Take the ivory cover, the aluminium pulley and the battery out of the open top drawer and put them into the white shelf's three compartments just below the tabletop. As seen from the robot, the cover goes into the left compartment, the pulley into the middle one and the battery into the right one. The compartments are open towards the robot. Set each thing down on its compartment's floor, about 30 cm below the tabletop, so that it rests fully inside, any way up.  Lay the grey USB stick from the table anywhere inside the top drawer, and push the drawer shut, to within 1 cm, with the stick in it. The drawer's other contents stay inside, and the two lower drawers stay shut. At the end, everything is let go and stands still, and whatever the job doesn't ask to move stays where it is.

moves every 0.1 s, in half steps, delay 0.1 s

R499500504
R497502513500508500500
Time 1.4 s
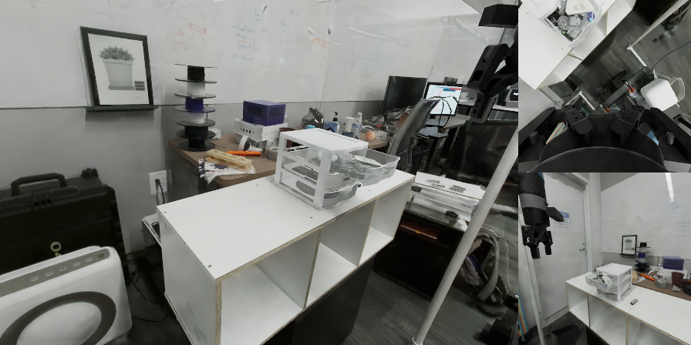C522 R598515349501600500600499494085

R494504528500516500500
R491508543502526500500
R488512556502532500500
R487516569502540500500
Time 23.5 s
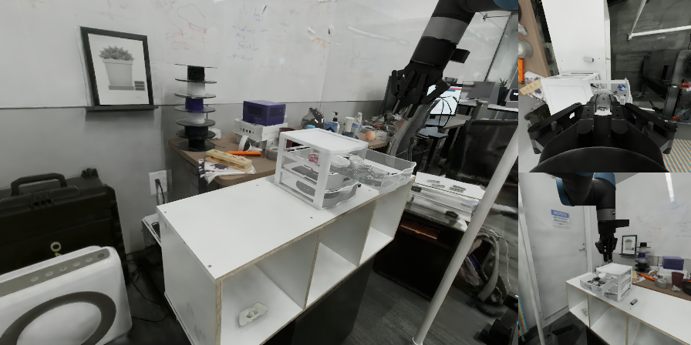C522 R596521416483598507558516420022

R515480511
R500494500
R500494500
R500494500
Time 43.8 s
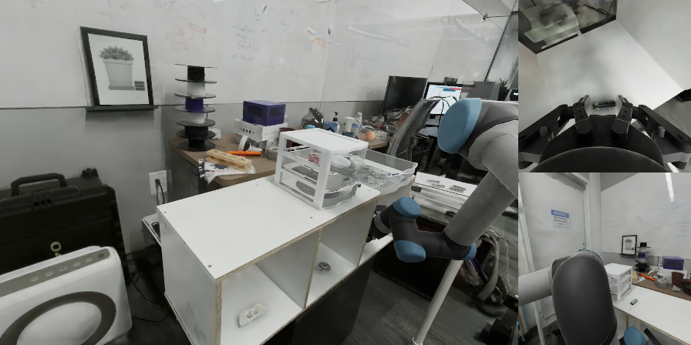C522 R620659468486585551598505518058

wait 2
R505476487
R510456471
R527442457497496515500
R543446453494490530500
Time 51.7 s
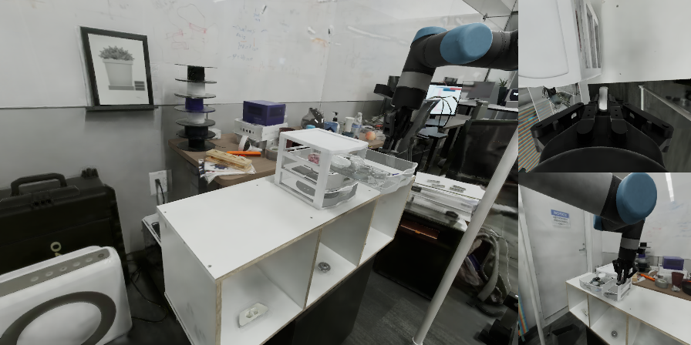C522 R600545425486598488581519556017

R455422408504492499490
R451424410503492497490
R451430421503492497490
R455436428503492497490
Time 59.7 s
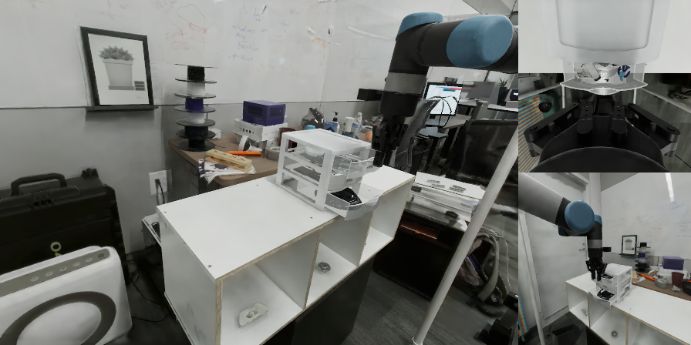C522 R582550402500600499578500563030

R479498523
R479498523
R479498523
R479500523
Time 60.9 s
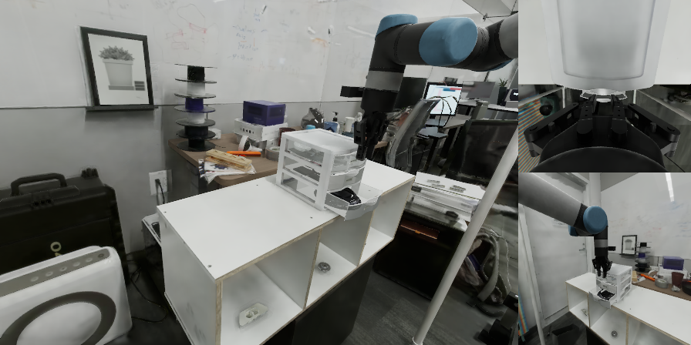C522 R576549410500600499578500563032

R530466459502500500540
R533464456502500500540
R524474470500500500527
R510488490500500500515
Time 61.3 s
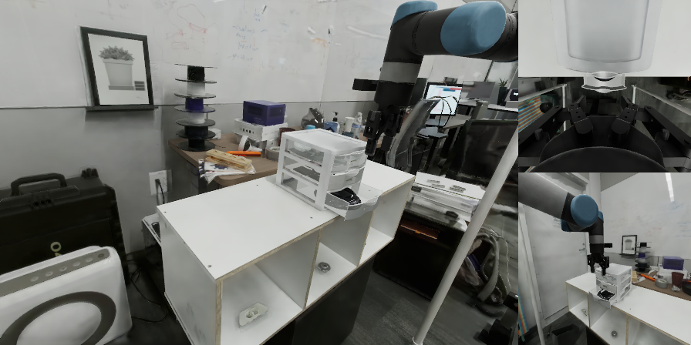C522 R581544402500600500578500563083

hold
hold
hold
hold
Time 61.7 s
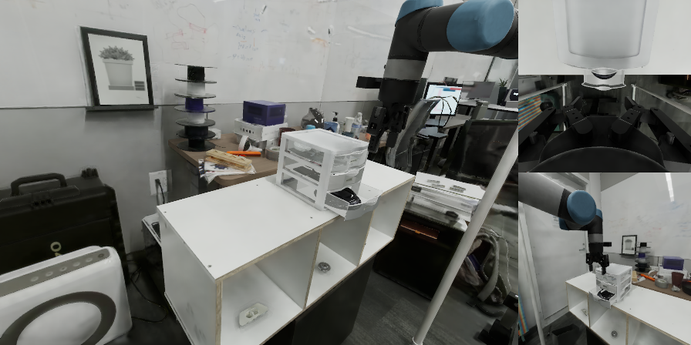C522 R581543402500600500578500563085

R502510498503500503500
R503520495508500506500
R506526492510500510500
R507524494512500510500
R507524494512500510500
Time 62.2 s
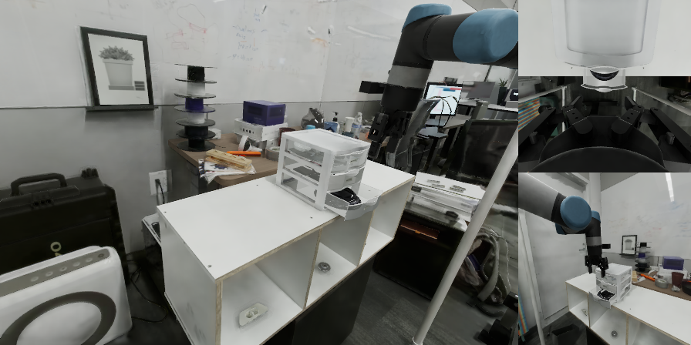C522 R582548401496600505578500563085

R505526495512500510500
R505526495510500510500
R505524495510500510500
R507524494512500510500
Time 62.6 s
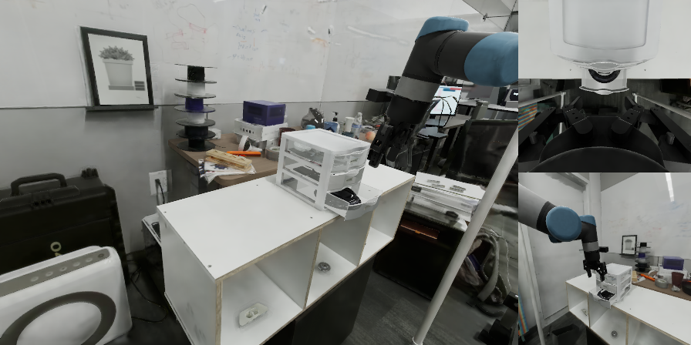C522 R583553400490599512578501563085

R507524494512500510500
R507526494512500510500
R507524494510500510500
R507526494512500510500
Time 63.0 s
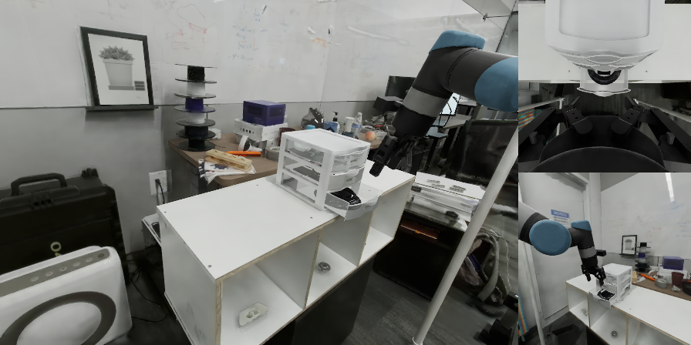C522 R584558399484597519578500563085

R507524494512500508500
R505526495512500508500
R505524495510500510500
R507526494510500510500
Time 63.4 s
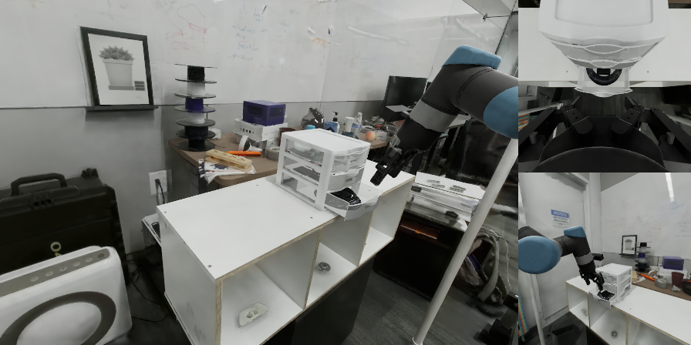C522 R585563398479594526578500563085

R507526494510500510500
R507528494512500508500
R505528495512500510500
R507528494510500510500
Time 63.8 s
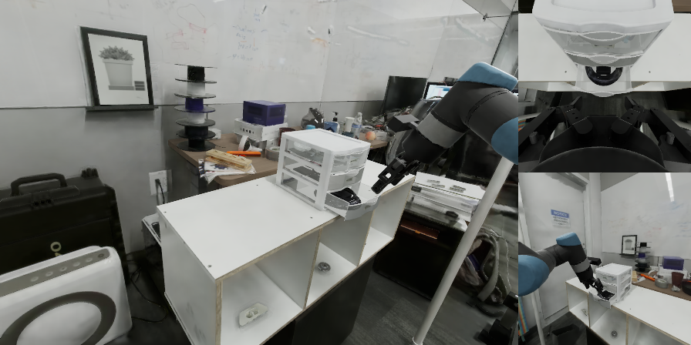C522 R586567397473590533578500563085

R507528494510500510500
R507528494510500508500
R505528495510500508500
R505528495510500508500
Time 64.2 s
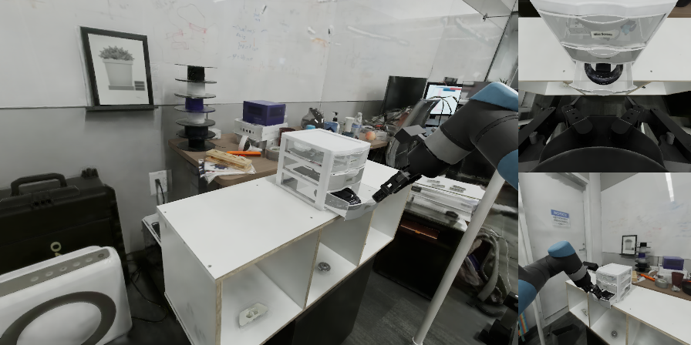C522 R587572396468586539578500563085

R505530497508500508500
R503530497508500506500
R500530500505500505500
R498530502
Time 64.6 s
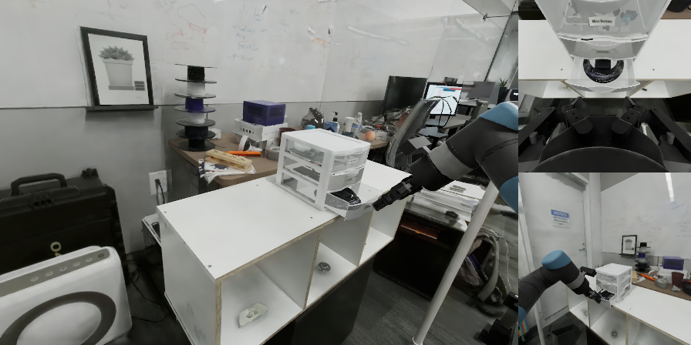C522 R588577396465583543578500563085

R497530505
R494528508
R490524512
R485514518
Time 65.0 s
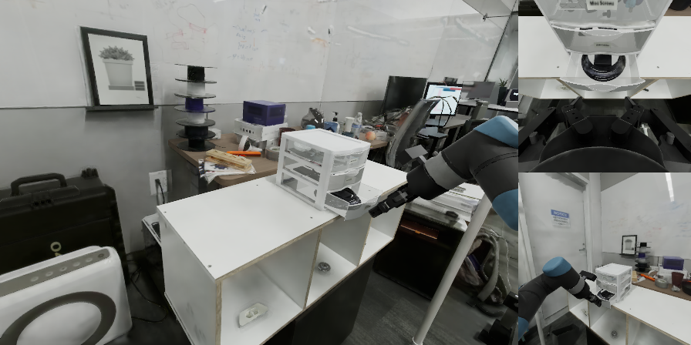C522 R587582397464582544578500563085

R482506522
R481502523
R481502523
R481502523
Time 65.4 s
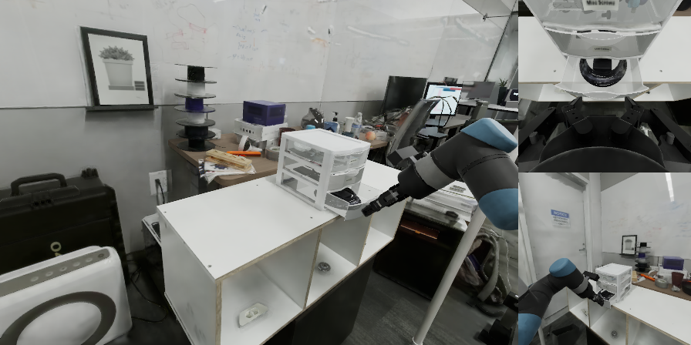C522 R584583401464582544578500563085

R481500523
R481500523
R481500523
R479502523
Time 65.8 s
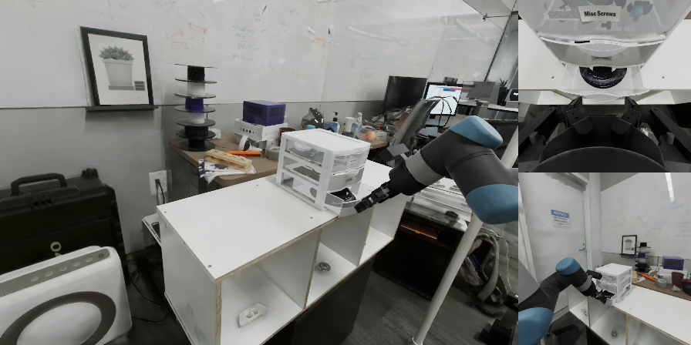C522 R581583404464582544578500563085

R481502523
R481502523
R481500523
R479500523
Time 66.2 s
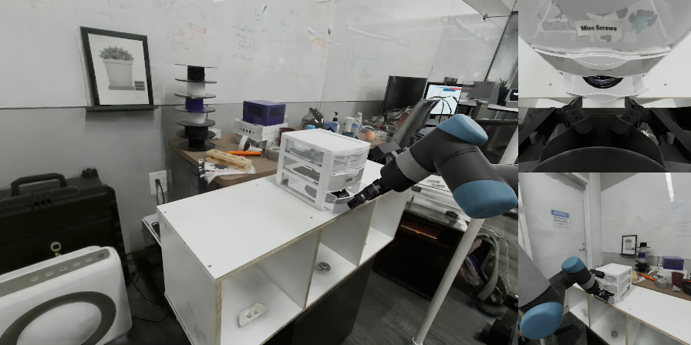C522 R578583409464582544578500563085

R479500523
R482502520
R485502518
R489502513
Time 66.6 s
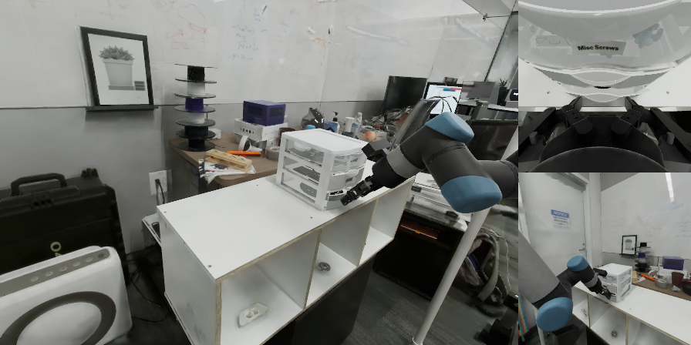C522 R574583413464582544578500563085

R490500510
R493500506
R495500503
R506492490
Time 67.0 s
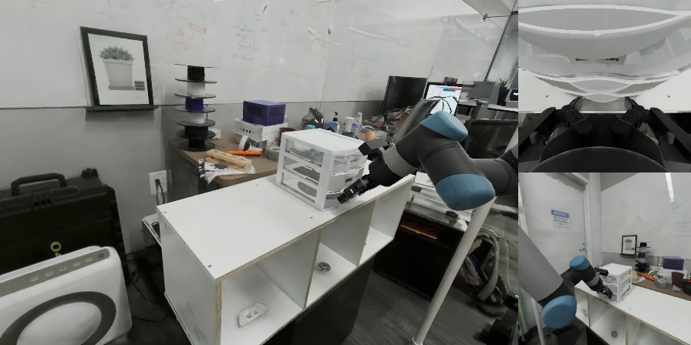C522 R573583414464582544578500563085

R516482478
R529460463
R534446458
R539432452
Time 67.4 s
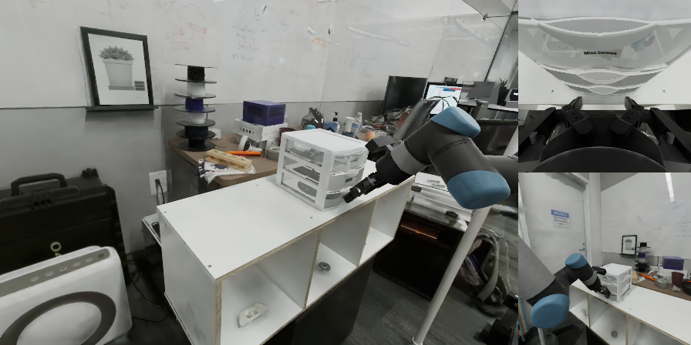C522 R577577409464583544578500563085

R540428452
R535436457
R529448465
R516472482
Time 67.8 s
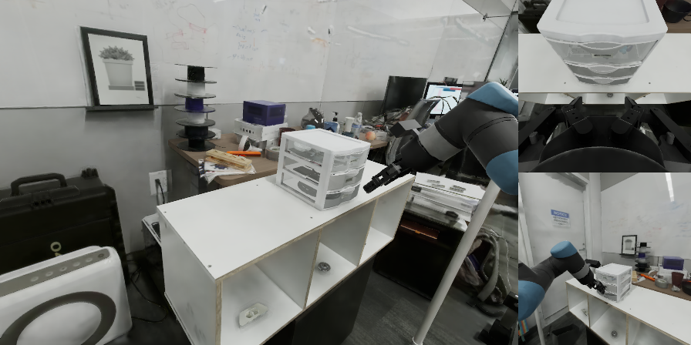C522 R584566401464582544578500563085

R506488492
hold
hold
hold
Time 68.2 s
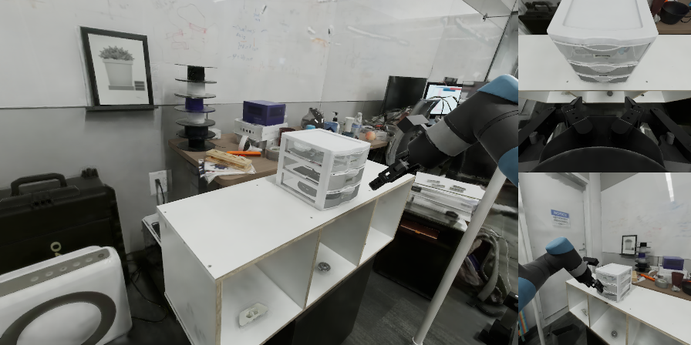C522 R585564400464582544578500563085

hold
hold
hold
hold
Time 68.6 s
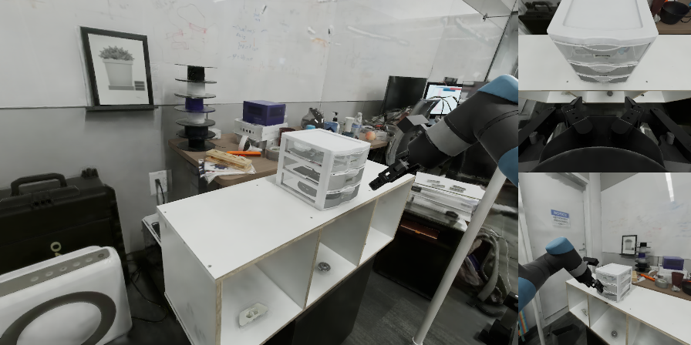C522 R585564400464582544578500563085

hold
hold
hold
hold
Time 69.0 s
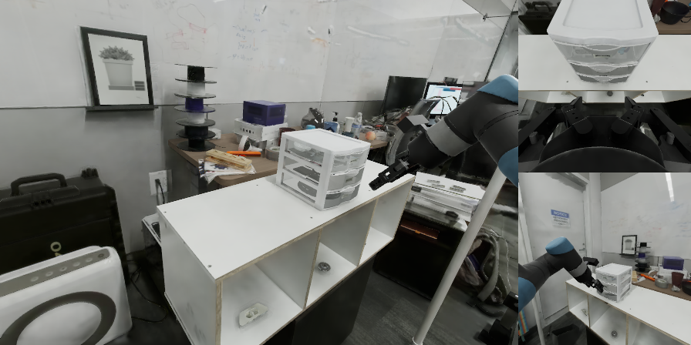C522 R585564400464582544578500563085

hold
hold
hold
hold
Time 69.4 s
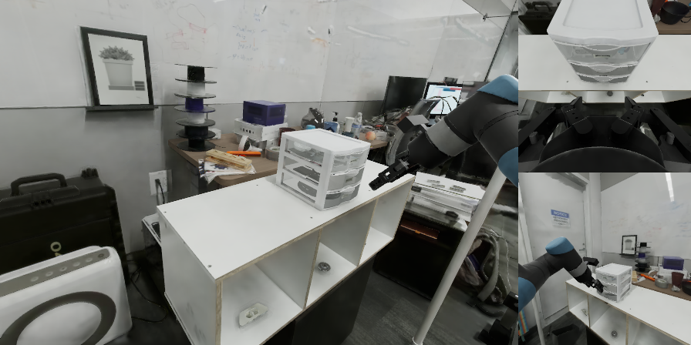C522 R585564400464582544578500563085

done
